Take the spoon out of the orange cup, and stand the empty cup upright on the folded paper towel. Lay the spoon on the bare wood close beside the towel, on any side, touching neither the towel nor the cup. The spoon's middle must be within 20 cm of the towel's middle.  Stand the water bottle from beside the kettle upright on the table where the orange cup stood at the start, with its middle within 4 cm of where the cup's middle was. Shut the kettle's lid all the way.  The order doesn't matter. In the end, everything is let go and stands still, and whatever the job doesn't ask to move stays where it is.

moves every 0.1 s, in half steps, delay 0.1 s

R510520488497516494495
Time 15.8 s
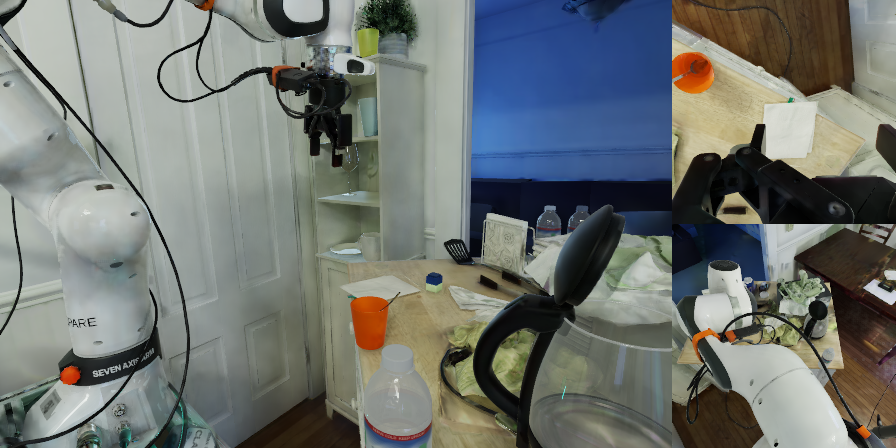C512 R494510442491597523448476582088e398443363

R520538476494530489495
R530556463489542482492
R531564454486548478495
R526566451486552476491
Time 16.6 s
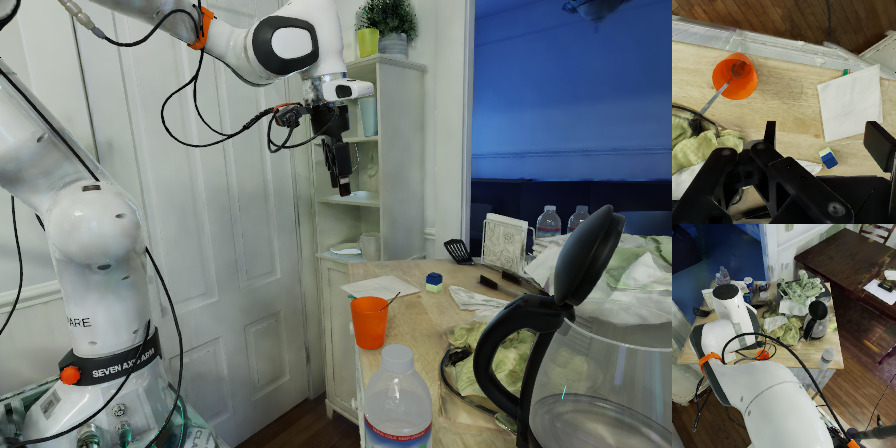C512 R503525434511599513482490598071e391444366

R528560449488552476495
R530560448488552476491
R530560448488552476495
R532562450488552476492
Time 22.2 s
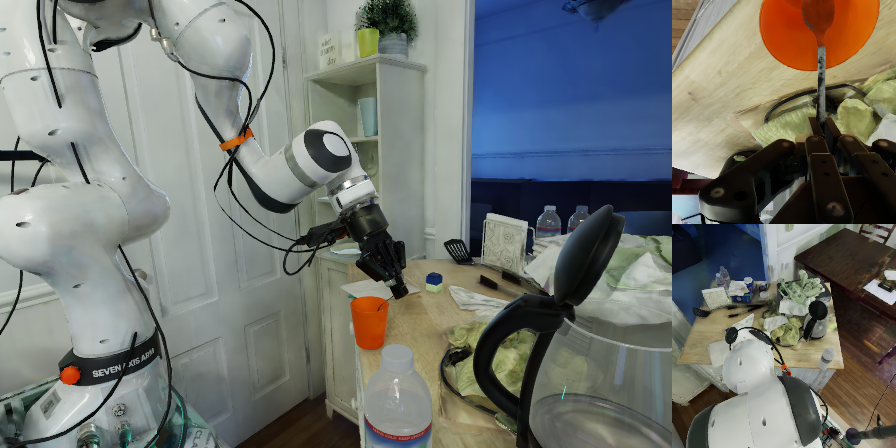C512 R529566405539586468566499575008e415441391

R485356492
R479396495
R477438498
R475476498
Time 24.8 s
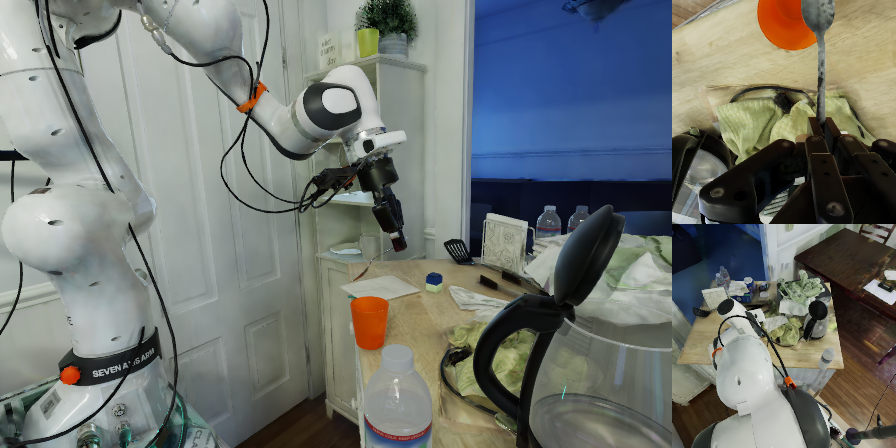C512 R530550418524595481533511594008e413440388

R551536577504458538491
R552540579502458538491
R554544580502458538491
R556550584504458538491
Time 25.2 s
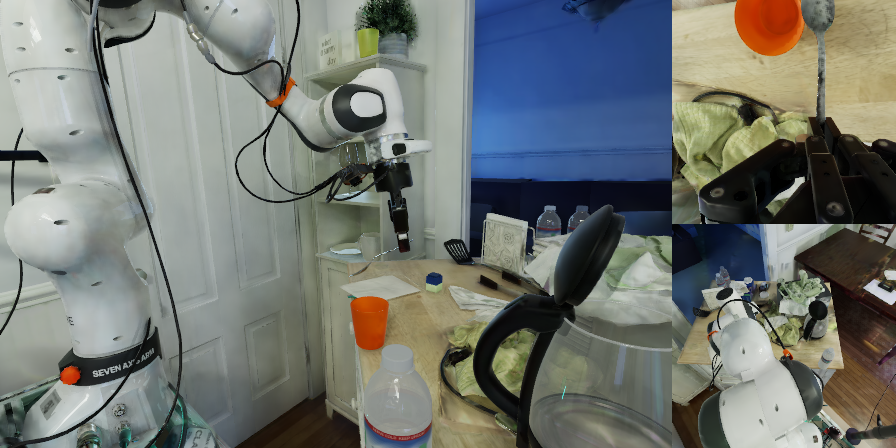C512 R533554429510598486509513599008e427442390

R557556586504460538491
R559562586504462536491
R557566586504464534491
R557570586505470530491
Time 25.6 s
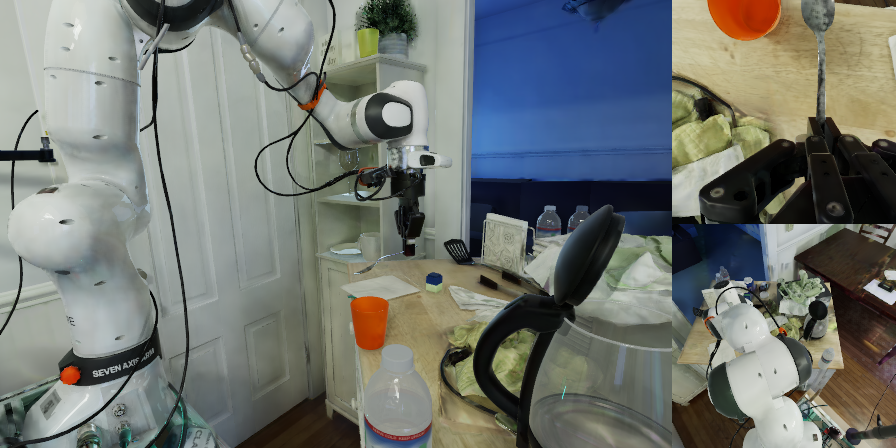C512 R538560440496599488484511598008e443448393

R556574584504474526491
R556576580504476524491
R553576578502478524491
R555578574502478522491
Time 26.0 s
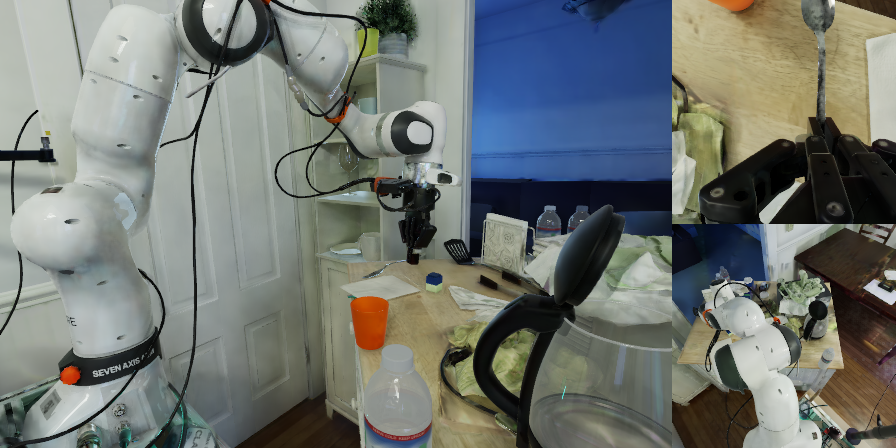C512 R542568451485598488468506594008e458457398

R556580570501480520491
R554586558501484516491
R550586544498488512491
R545576529497490509491
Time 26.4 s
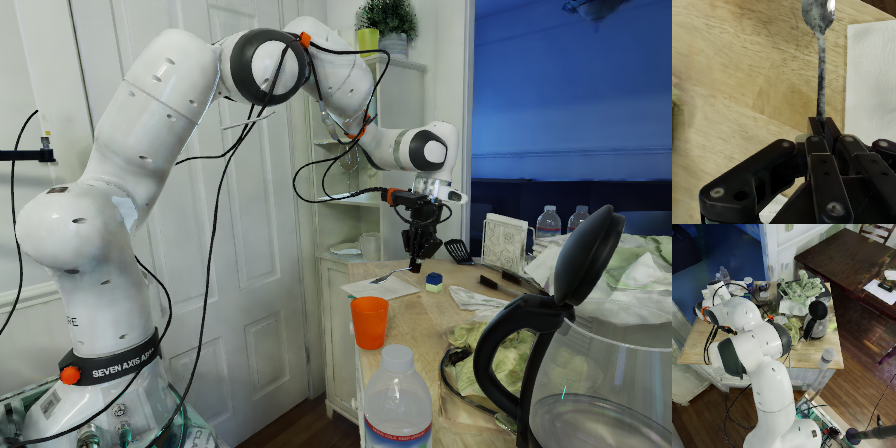C512 R545578462476596489457500590008e469469404

R541568516497494505491
R537560504
R534552496
R531546493494500499491
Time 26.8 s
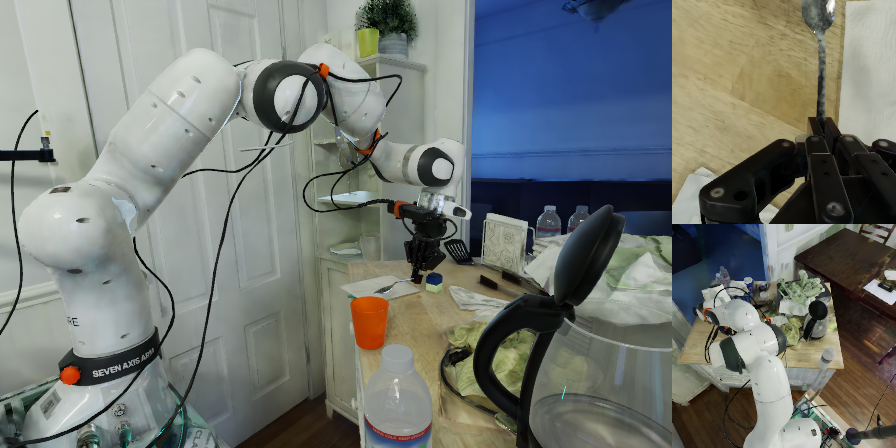C512 R547586466472596489453497588008e475478407

R529540491493500497491
R527538490493500497491
R524538488491502497491
R524540486493502497491
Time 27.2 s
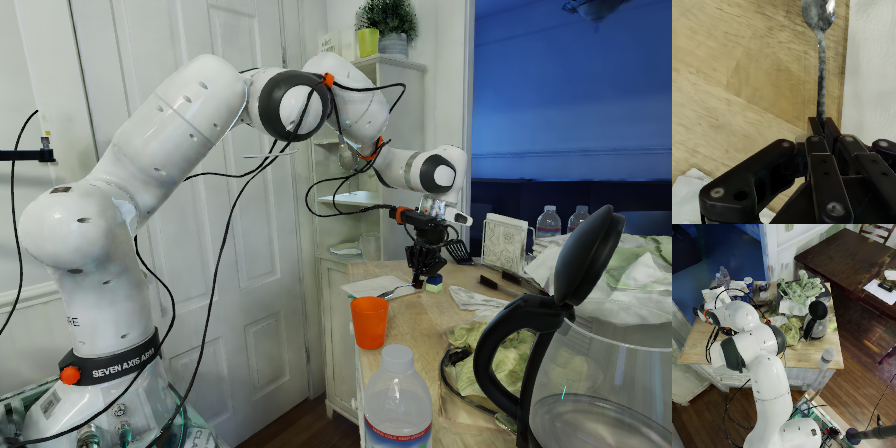C512 R548590467472595489453496588008e476481408

R526540486493502495491
R526536486493502495491
R528530485493502495491
R528526487493502495491
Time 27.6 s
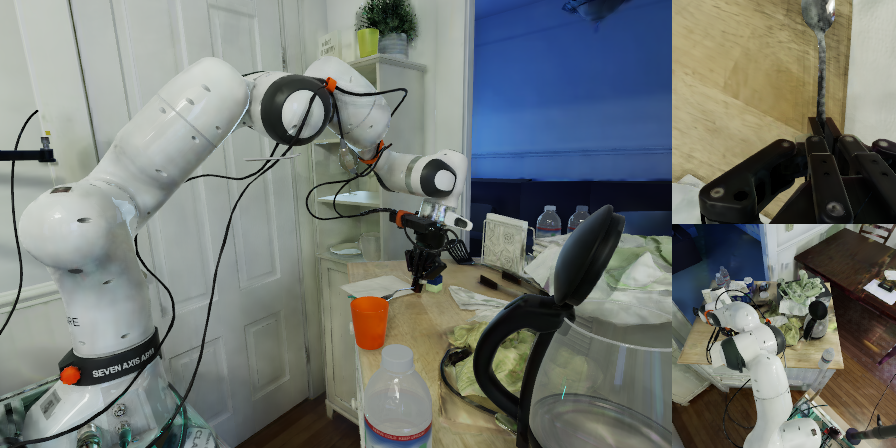C512 R547592467471595489453496588008e477482408

R528524487493502493491
R526524488493502493491
R526522486493502495491
R523520490495502495491
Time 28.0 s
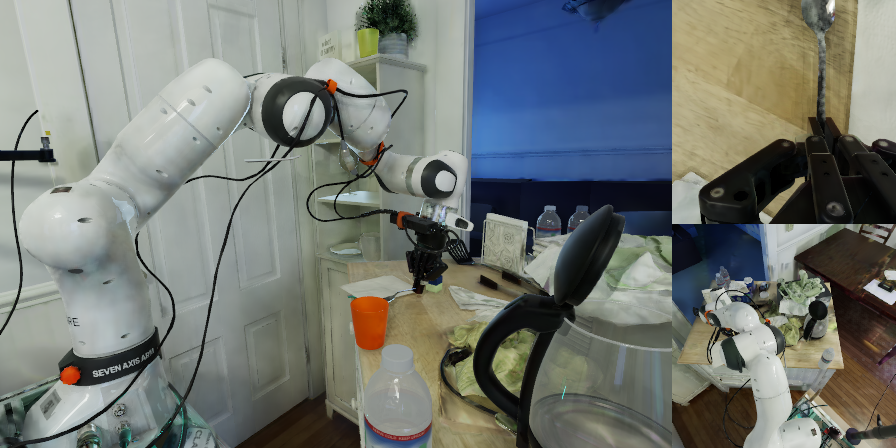C512 R548593466472595488452497588008e477483409

R515516495
R508508501
R505502503
R501498504
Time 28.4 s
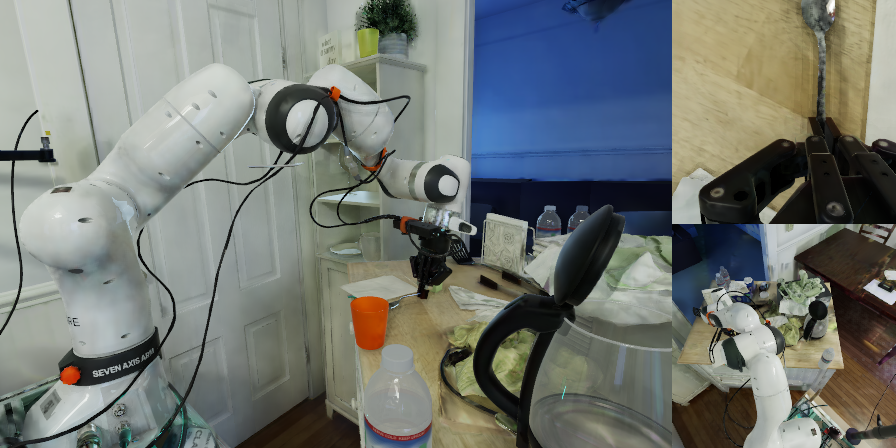C512 R551595465473595486453499588008e478485409

hold
hold
R497498496
R497498496
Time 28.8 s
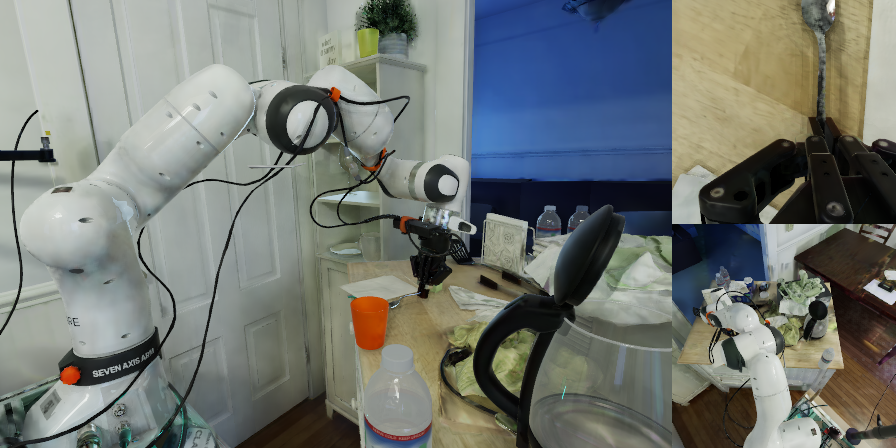C512 R551595466473595486453500588008e478486409

R497498496
R497498496
R497498496
R497498496
R497498496500500500527
R497498496500500500527
R497498496500500500526
R498498498500500502517
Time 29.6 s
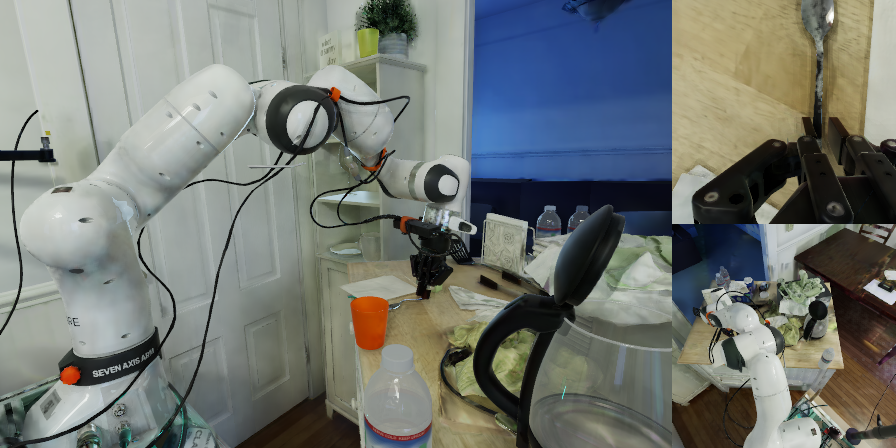C512 R551595466473595486453500588023e478486409

R496498499500500502508
R496498499
R496498499
R496498499
R496498499
R496498499
R496498499
R496498499
R486454490
R474410480
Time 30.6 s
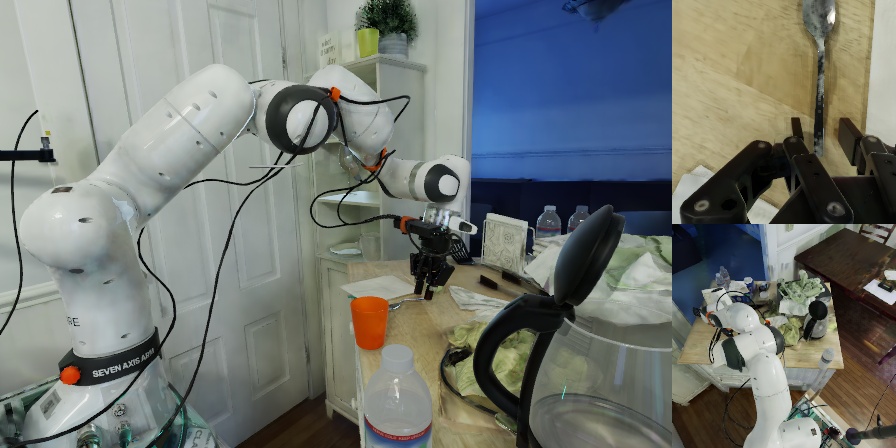C512 R551595465473595486453500588036e478484409

R458378464502500498500
R440362453503500493500
R426386443503498491500
R417414439502498489500
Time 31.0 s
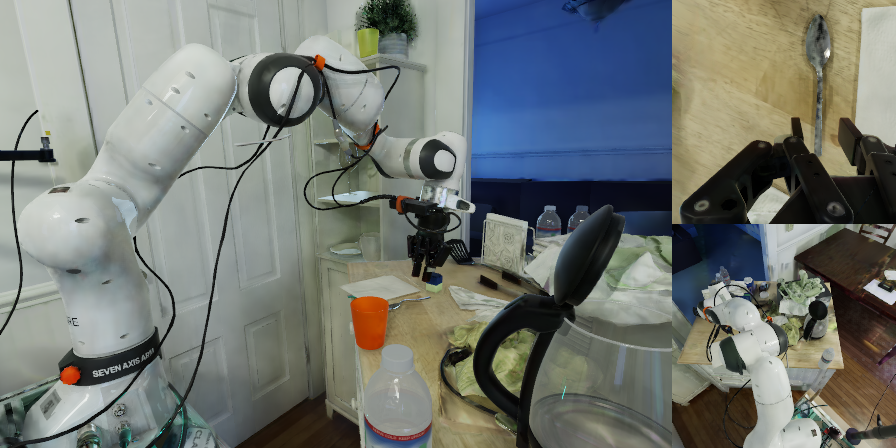C512 R548579460475596485454502589036e472474405

R434454454505498491500
R436478456507498491500
R436488456508498489500
R433492450508496485500
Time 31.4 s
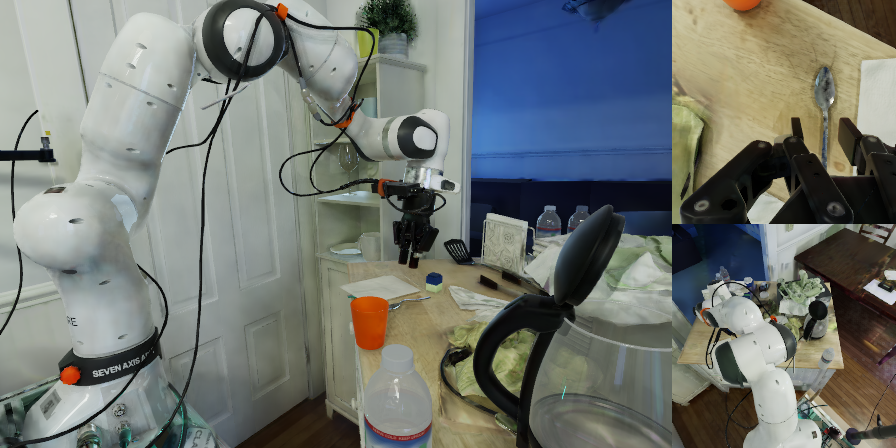C512 R538570452479597485454504589036e459459400

R428490447507496483500
R426486443507496481500
R426484443507496481500
R426482443507496479500
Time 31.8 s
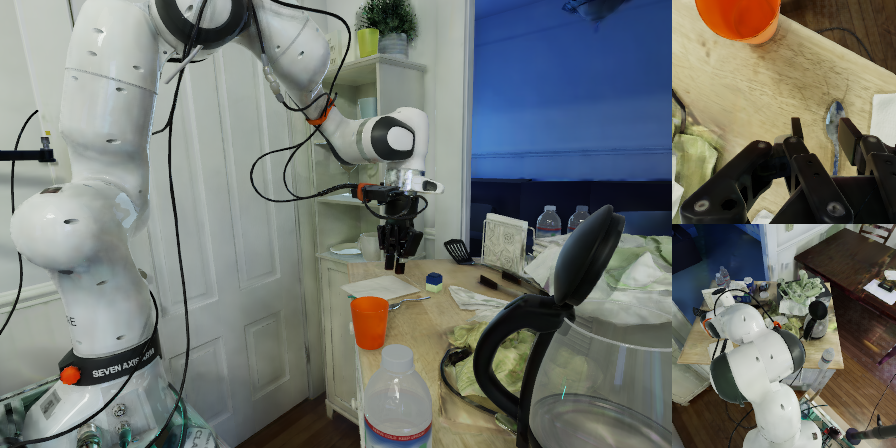C512 R529570443486598485454507588036e447450395

R428482443509496478500
R451484463507496483500
R458482466508496485500
R465482473508496485500
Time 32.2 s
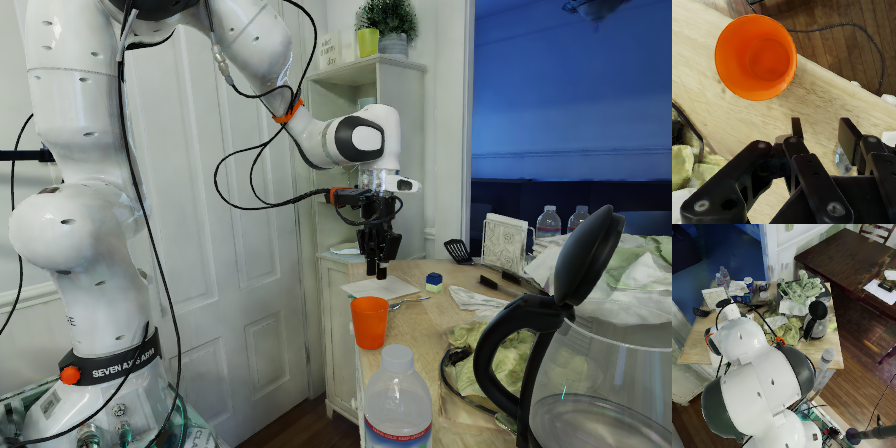C512 R518569434493599486454510588036e432444392

R470484477508496485500
R482486487506496489500
R486484490506496489500
R491484495507496491500
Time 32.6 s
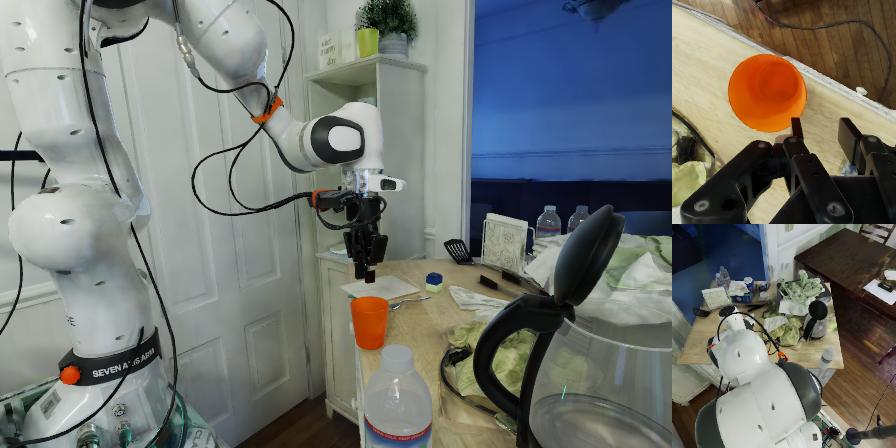C512 R512569428498599486454512588036e422441390

R495486497509496490500
R498486500507496491500
R498486502507496491500
R501484506507496491500
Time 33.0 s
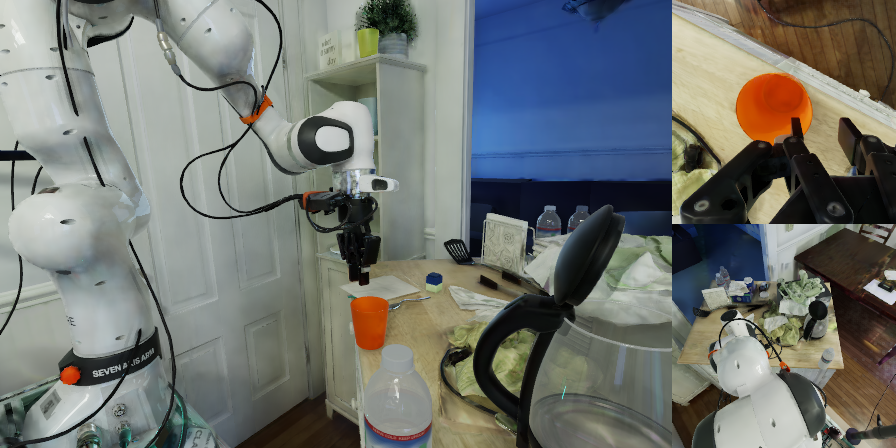C512 R509569425501599486454512588036e417441389

R501484506507496491500
R503484506507496493500
R506484511507496493500
R511486514507496495500
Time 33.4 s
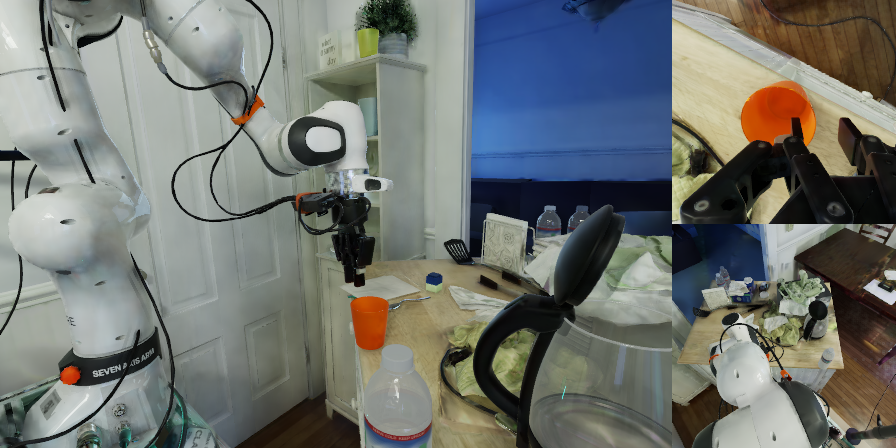C512 R507568423503599486455513588036e413440388

R513486520507494495500
R516486522507494495500
R518486521505496495500
R518486523506496497500
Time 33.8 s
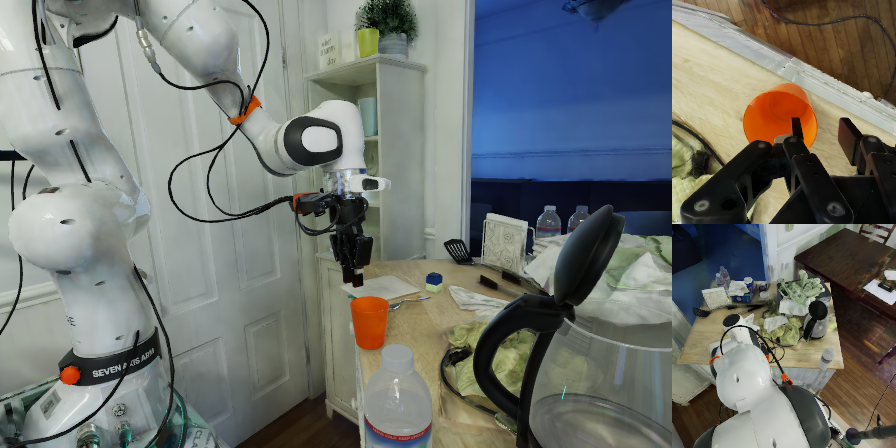C512 R506568422504599487455513588036e411440388

R515488520506496497500
R513490516
R508494513
R505496507
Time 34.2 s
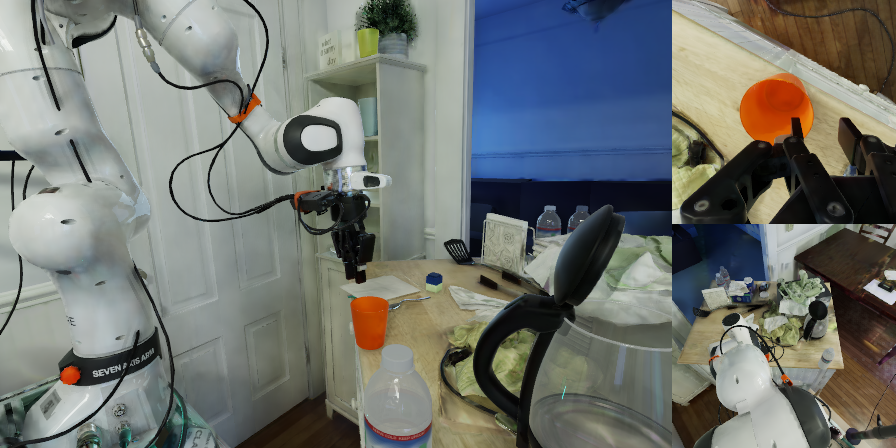C512 R508567424505599489454512588036e411440388

R503500504
hold
hold
hold
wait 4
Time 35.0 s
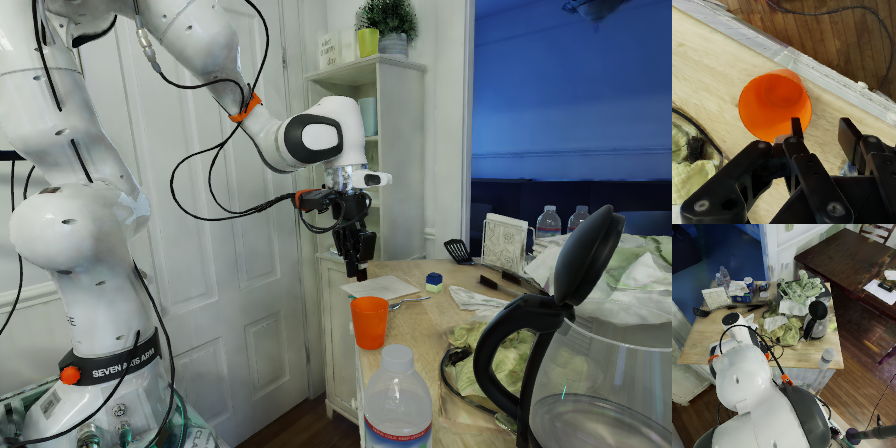C512 R508566425506599490453512588036e411440388

hold
hold
hold
hold
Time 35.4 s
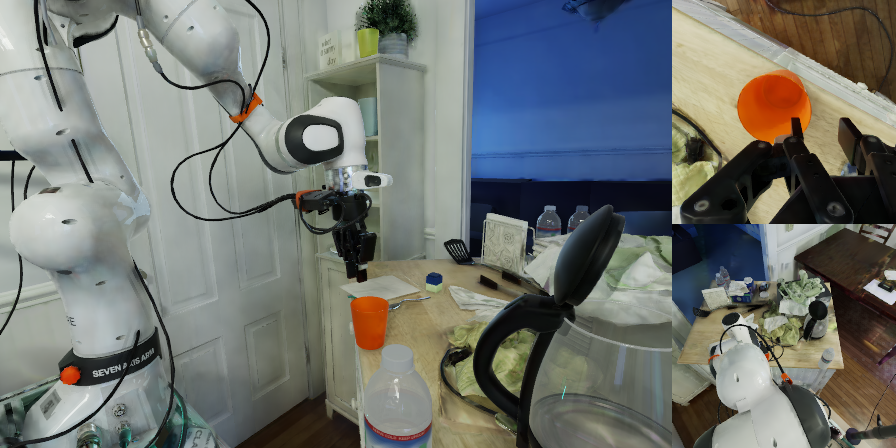C512 R508567425505599490453511588036e412440388

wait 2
R502522498
R505546493
R507568491
R510584488
R508576485
R508562485
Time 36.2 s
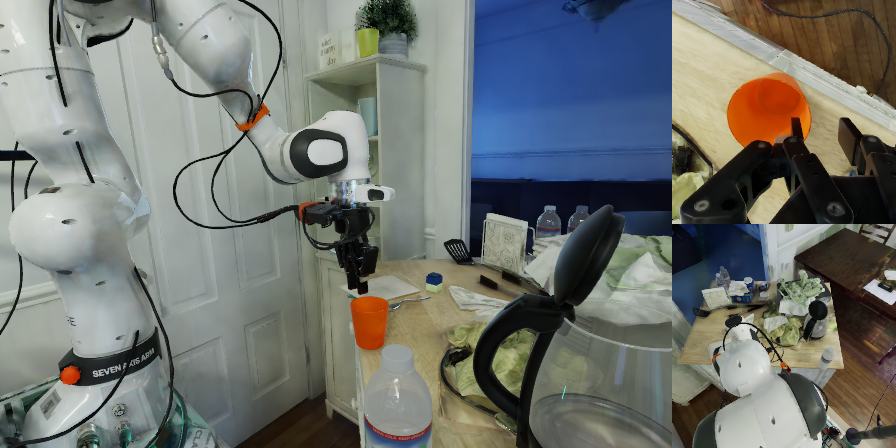C512 R509575425503600491453510588035e418441389

R506542487497502494500
R506526487497502494500
R504514489497502494464
R504508489497502492464
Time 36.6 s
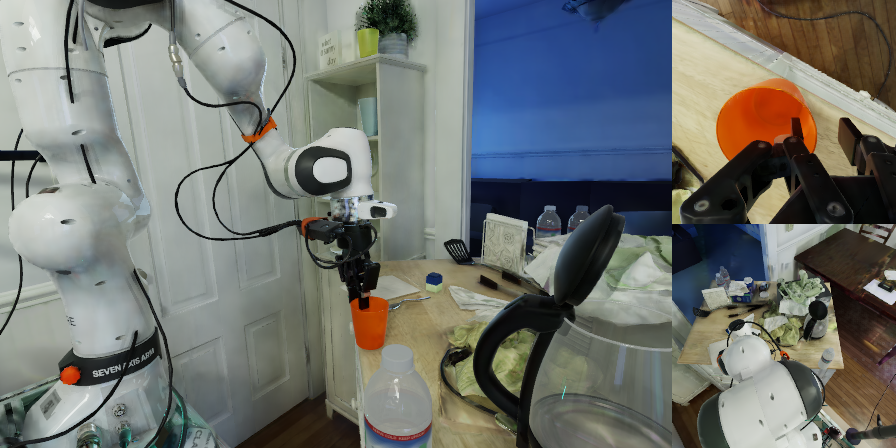C512 R509581425502600491452509587034e425442390

R506504489497502492468
R506502489497502492477
R504504489497502494487
R504504489497502494495
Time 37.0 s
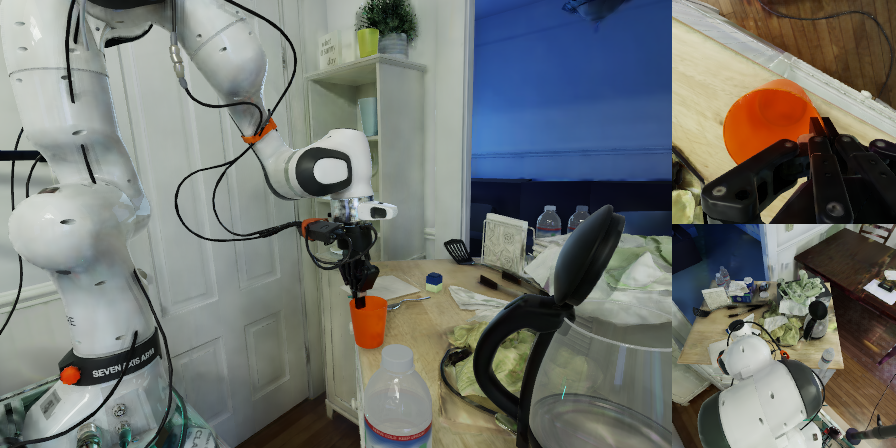C512 R509581424503599490453510588004e425442390

R501506492
R499504494
R497504496
R495504497
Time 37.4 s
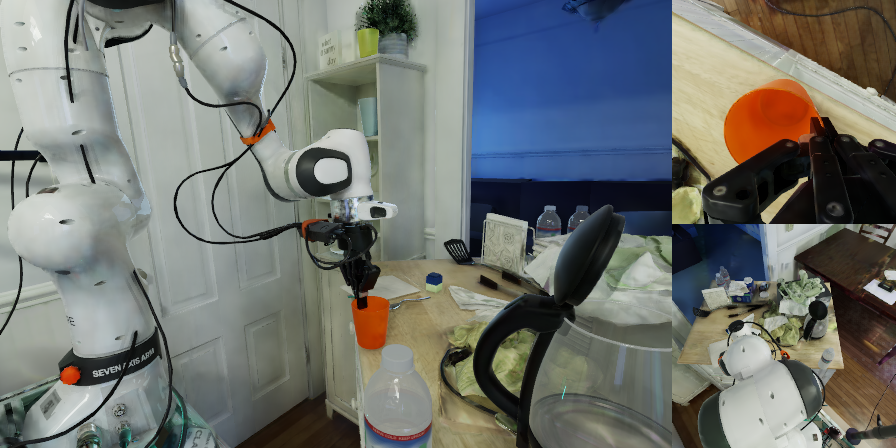C512 R510581424505599489454512588004e425442390

R495504497
R495504497
R495462497
R495420495
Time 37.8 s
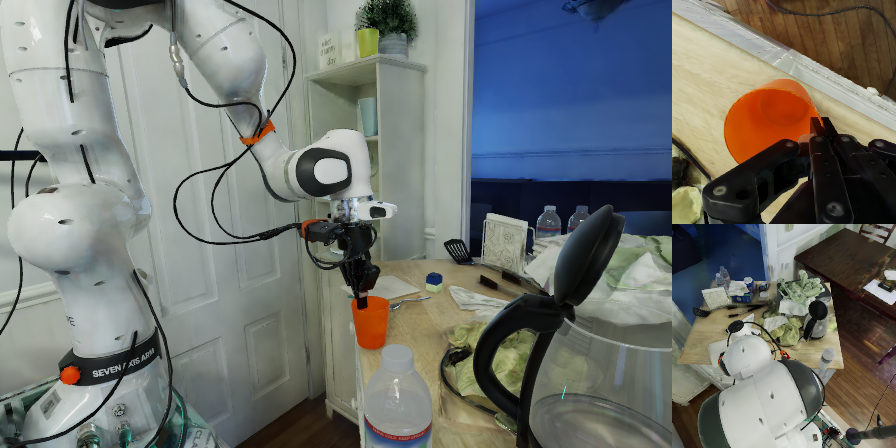C512 R510581424505599489454512588004e424442390

R493422495
R494432499
R492454503
R489472506503496504496
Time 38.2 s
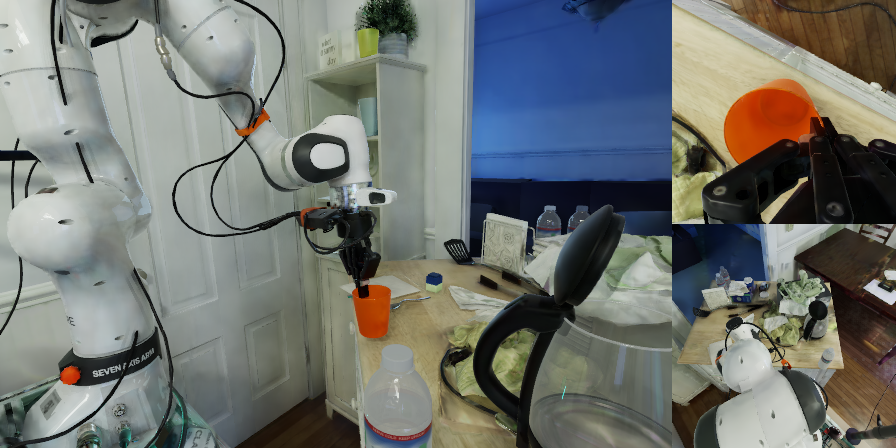C512 R511574422507599488455514588004e419441389

R487482508503496506496
R487484508503496506496
R489484508503498506496
R495486507
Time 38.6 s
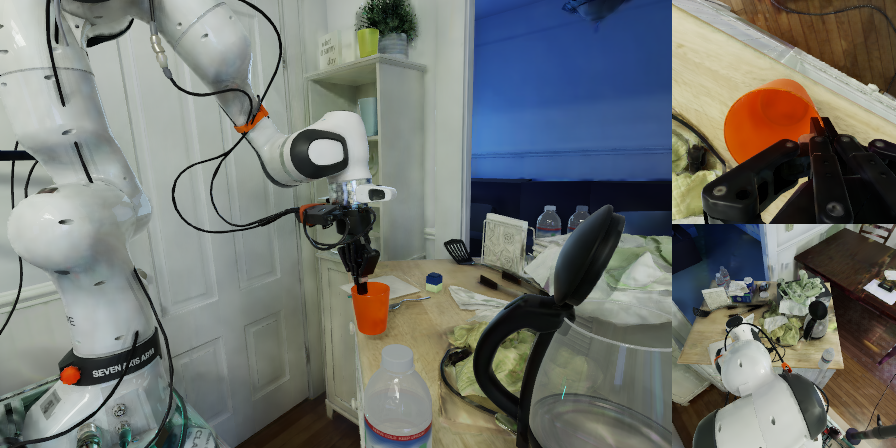C512 R510573422506599488454513588004e417441388

R499490506
R503496504
hold
hold
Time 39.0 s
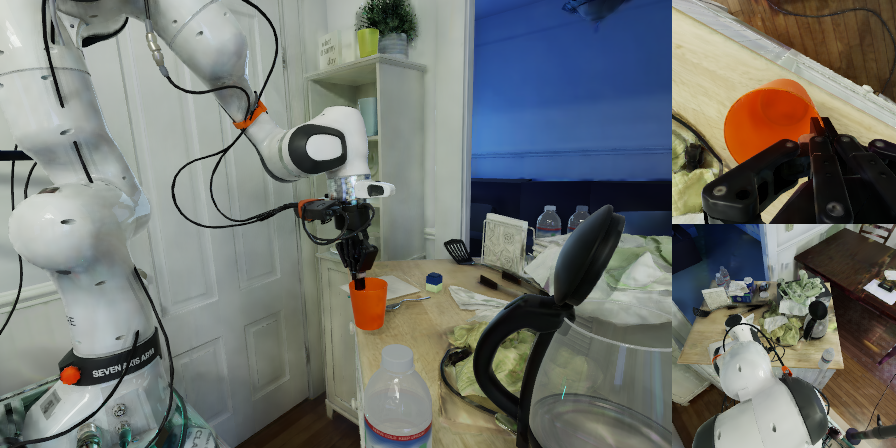C512 R509571423505599489453512588004e415440388

R502504500
R502504502
R502504502
R502504502
R502504502
R502504502
hold
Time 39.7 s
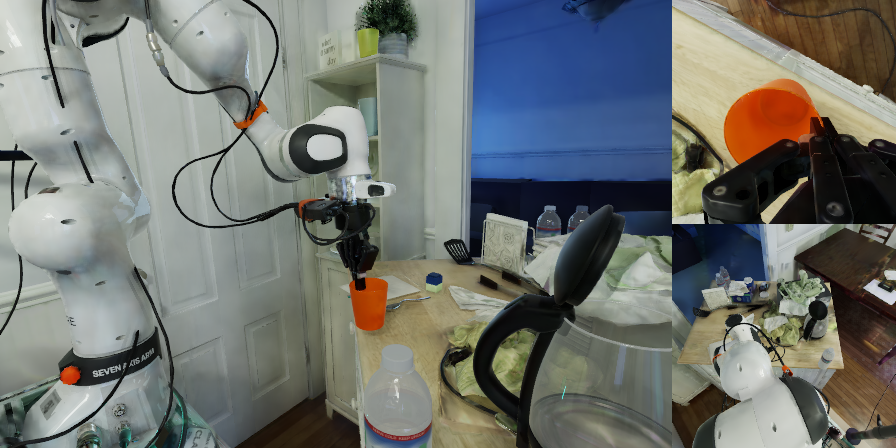C512 R509571423505599489453512588004e416440388

hold
hold
hold
hold
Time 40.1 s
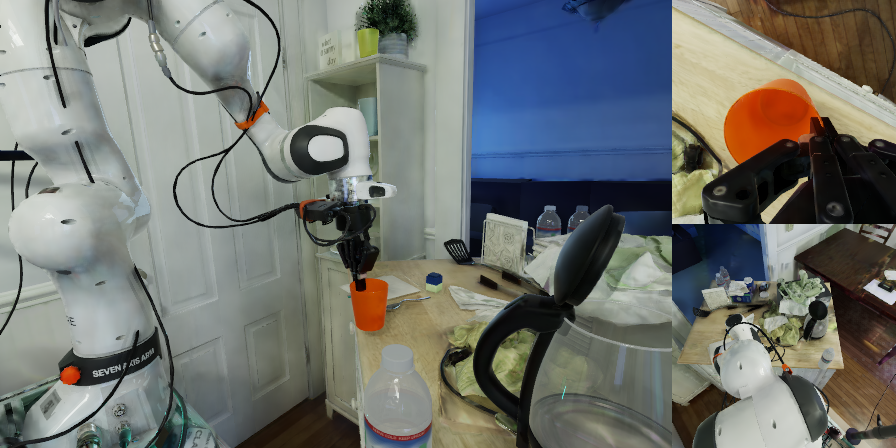C512 R510572423504599489453511588004e417441388

hold
R505498528
R511498555
R513498581
R515502593
R518504596
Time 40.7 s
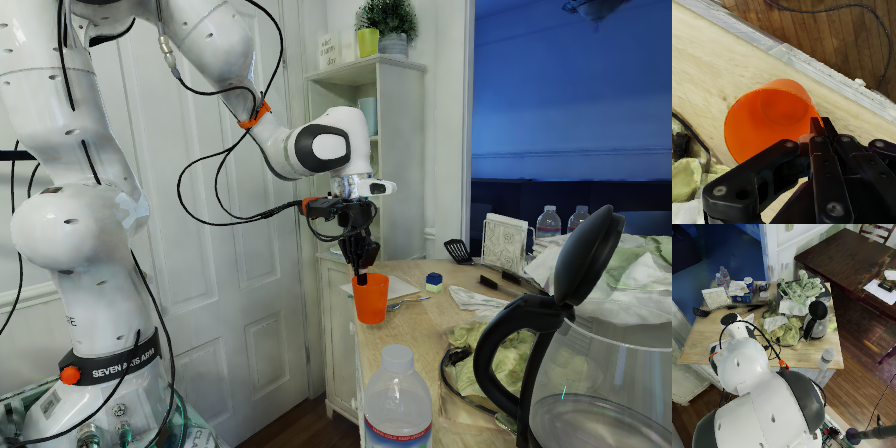C512 R511571431505599490452511587004e419441389

R522504594
R523504591
R525504589
R525504589
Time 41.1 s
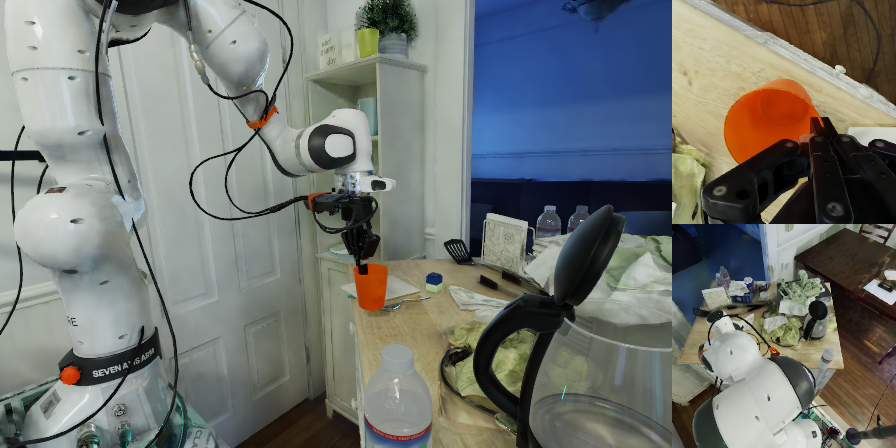C512 R513570445504600491452510587004e426442393

R527504591
R527504591
R527506593
R526506593
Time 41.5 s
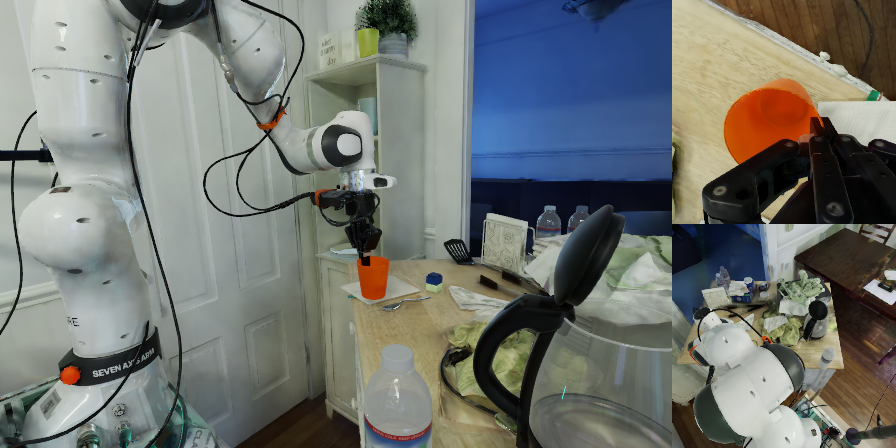C512 R515570459504600491452510587004e434445397

R526504593
R528504595
R528504595
R528504595
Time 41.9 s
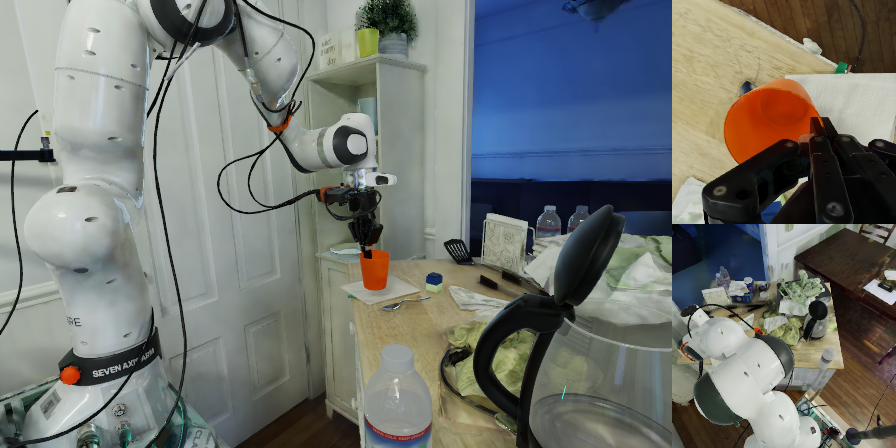C512 R517570473504600491452510587004e441449401

R528504595
R523504567
R524514561
R523520553497502496496
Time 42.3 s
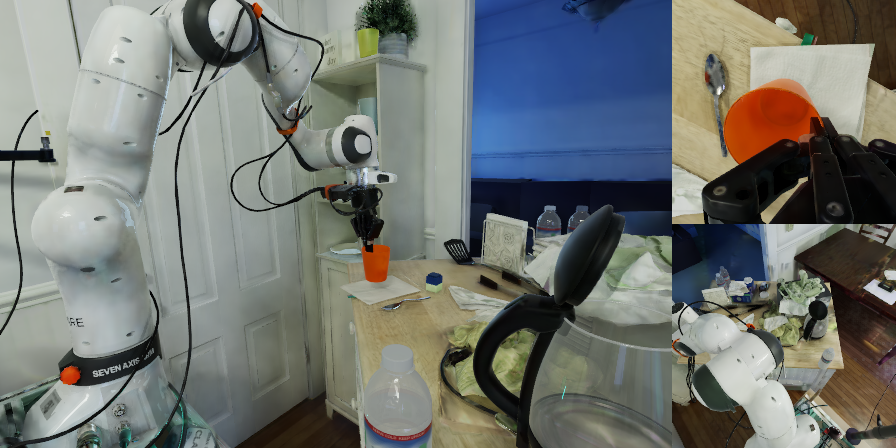C512 R520570485503600491452510587004e448454407

R523522551497502494496
R518530538497502494496
R514532524495504497496
R514530514495504497496
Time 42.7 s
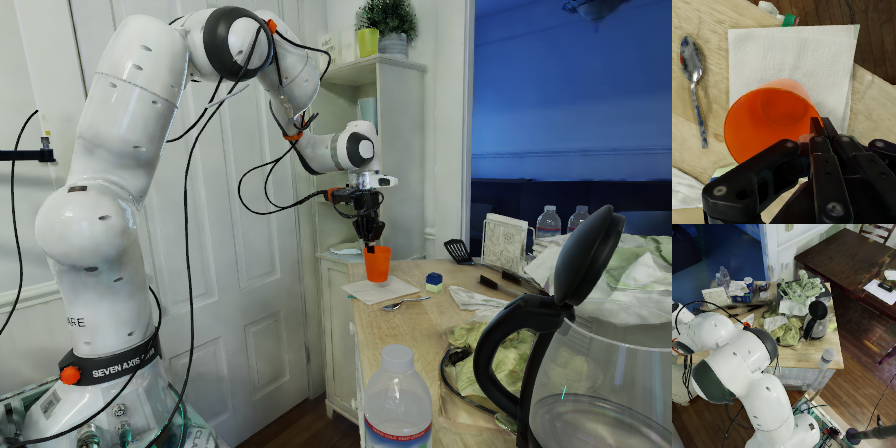C512 R521574492503600491452509587004e452458411

R515526508497504494496
R513520506497502494496
R513518504497502494496
R511516504499502494496
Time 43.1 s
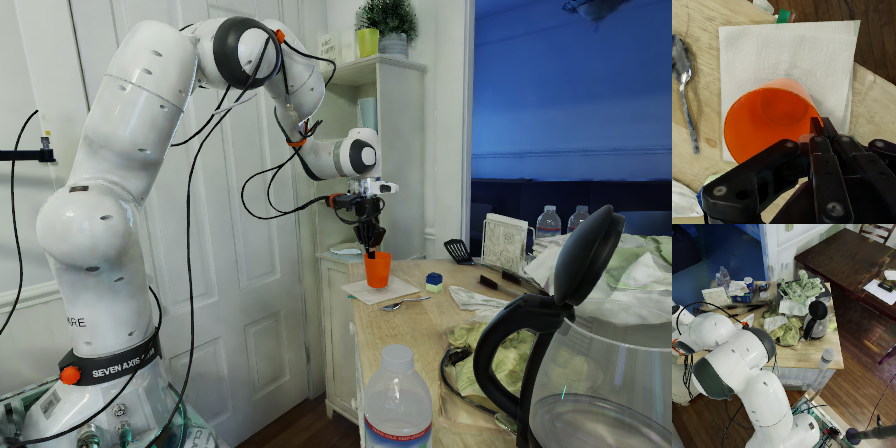C512 R521578493502599490452510587004e455460412

R511518504499502492496
R511516504499502492496
R511510506499502492496
R511506506501502492496
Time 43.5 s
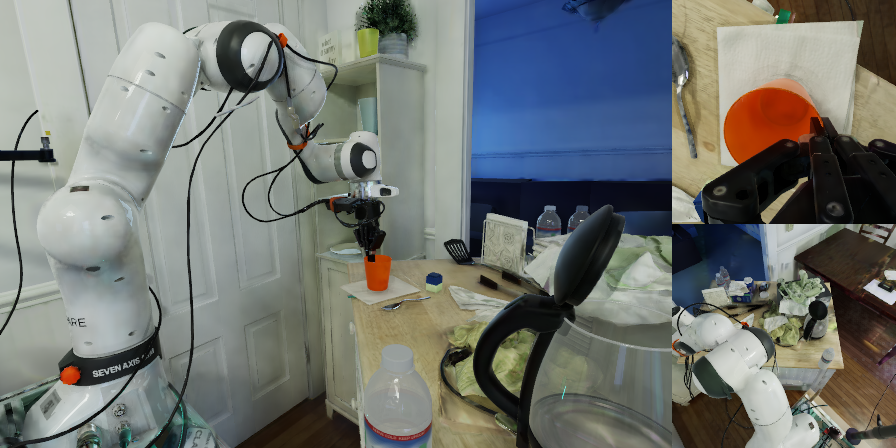C512 R521580493502599489452510587004e455461413

R513502506501502492496
R513502504501502492496
R513502504501502492496
R509502505
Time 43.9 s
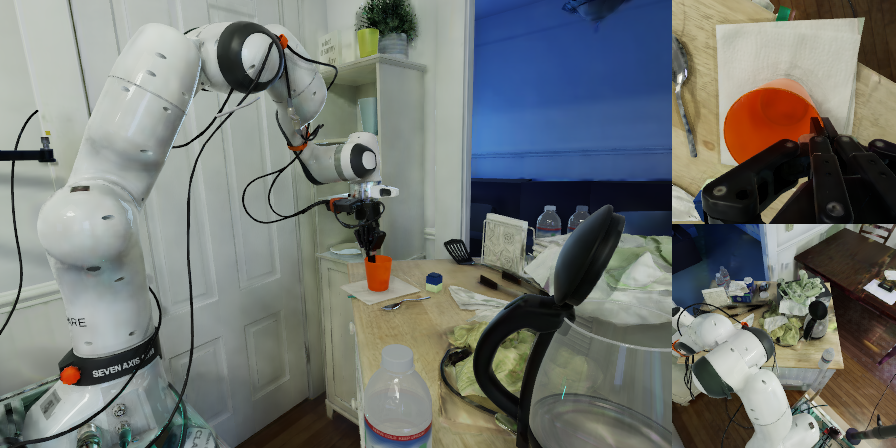C512 R522580493503599489453511587004e455461413

R504502501
hold
hold
hold
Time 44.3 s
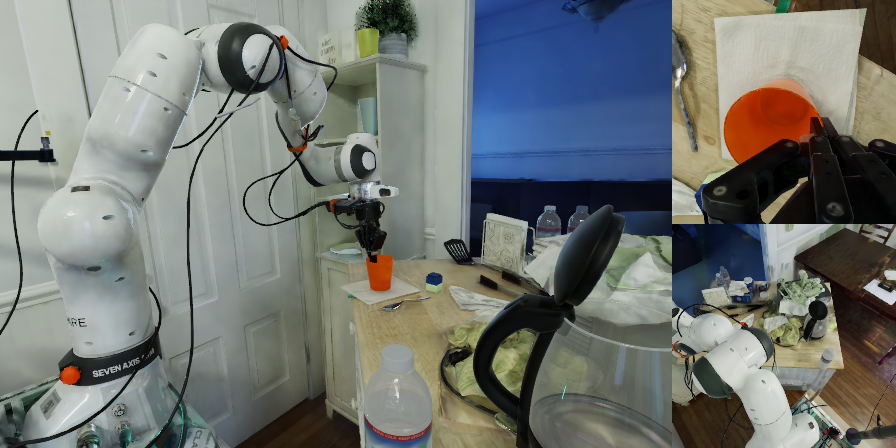C512 R523581494505599489453512588004e456462414

hold
hold
R498500498500500502533
R498500498500500502533
R498500498500500502531
